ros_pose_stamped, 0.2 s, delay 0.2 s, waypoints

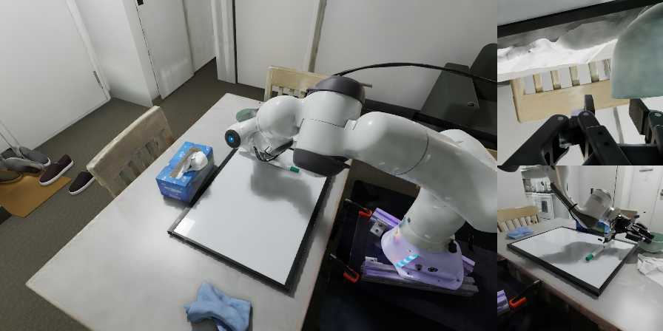R 632 -371 84, 2 -93 -38, 97 -7 21, 41. Camera 259 565 799, 31 -63 -71, -90 -44 0
pose: {position: {x: 0.6324, y: -0.3707, z: 0.0844}, orientation: {x: 0.645, y: 0.521, z: -0.341, w: 0.442}}
gripper: {position: 0.0411}

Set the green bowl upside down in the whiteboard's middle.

pose: {position: {x: 0.6344, y: -0.3714, z: 0.0752}, orientation: {x: 0.655, y: 0.524, z: -0.329, w: 0.433}}
gripper: {position: 0.0009}
